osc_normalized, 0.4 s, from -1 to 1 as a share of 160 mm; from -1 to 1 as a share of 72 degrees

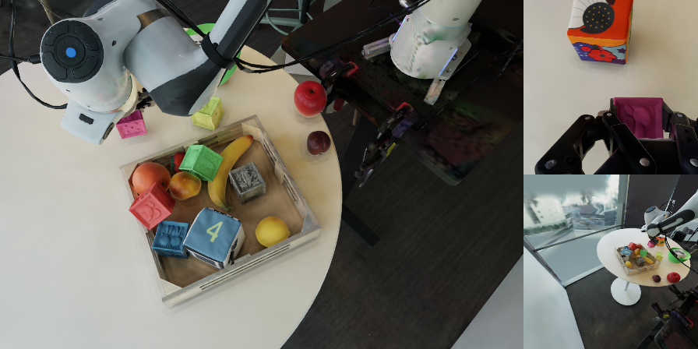R 664 -293 63, -14 -47 -87, -94 34 -4, 51. Camera 747 234 648, -30 -34 -89, -75 66 0

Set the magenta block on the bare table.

[0.000, 0.002, -0.054, 0.000, 0.000, 0.000, 0.74]
